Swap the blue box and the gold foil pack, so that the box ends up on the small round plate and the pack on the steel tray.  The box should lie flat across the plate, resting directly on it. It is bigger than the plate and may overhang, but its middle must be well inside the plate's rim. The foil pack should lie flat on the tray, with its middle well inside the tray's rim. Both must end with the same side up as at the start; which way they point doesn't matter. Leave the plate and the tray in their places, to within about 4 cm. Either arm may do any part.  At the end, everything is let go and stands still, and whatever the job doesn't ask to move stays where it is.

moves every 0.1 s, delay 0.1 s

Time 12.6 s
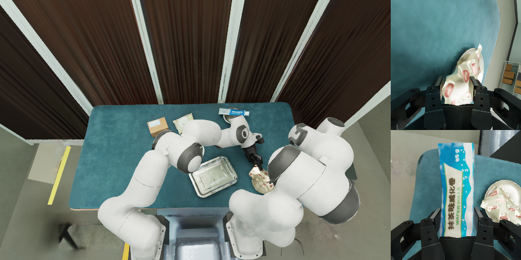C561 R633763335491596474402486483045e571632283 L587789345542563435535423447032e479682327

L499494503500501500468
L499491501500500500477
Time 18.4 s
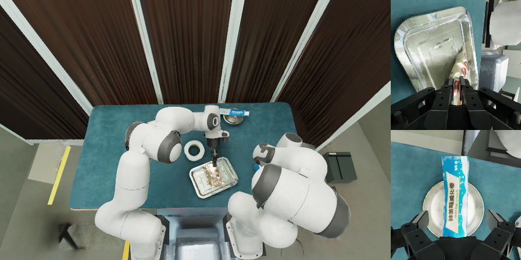C561 R593774325491596473402486483085e557630269 L523784348505563422504422438009e460666328

R499467500 L499511504502501500514
R499466499 L499505502502501500513
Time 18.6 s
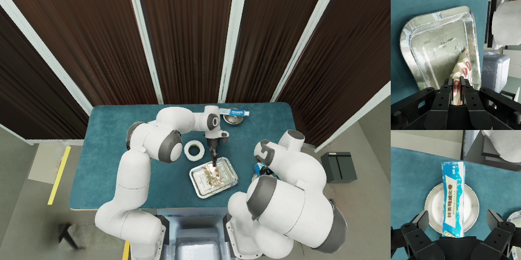C561 R593768325491596473402486483085e554631262 L523785349505563422503422437009e460667329

R498463499 L499500501502501501513
R498475499 L499498499501500501505
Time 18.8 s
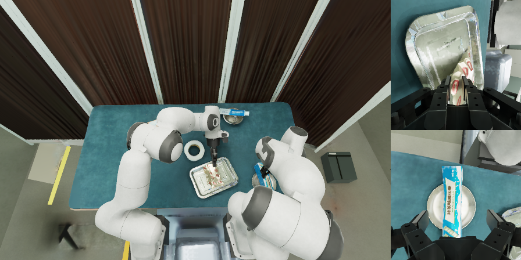C561 R593760325491596473402486483085e550632256 L523786349504564423503423436022e460667329

R499490500 L498495501501500501516
R499502500 L498493503500500500516
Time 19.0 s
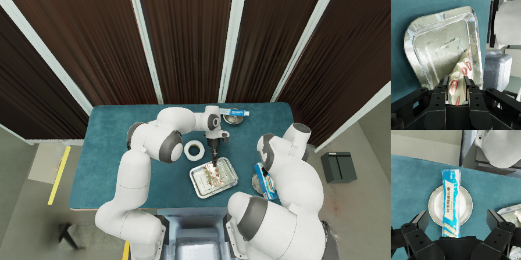C561 R593757325491596473402486483085e549633253 L523785349504564423503423436025e460667329

R500503500 L498491509500500500525
L498490514500500500517
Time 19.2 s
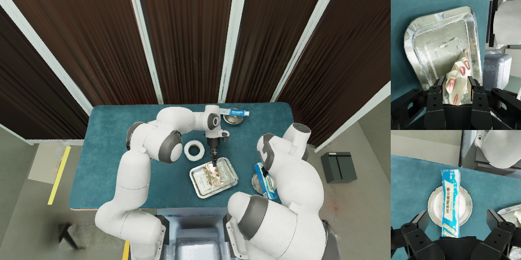C561 R593757325491596473402486483085e549633253 L523783350504564423503423436041e460667329

L498489520500500500509
L498489521
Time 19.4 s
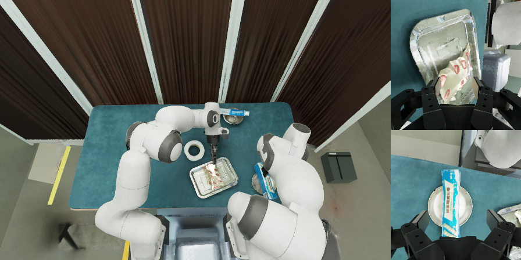C561 R593757325491596473402486483085e549633253 L522781354505564423503423436050e459667329

L498481521500500501505
L498472519500500501505
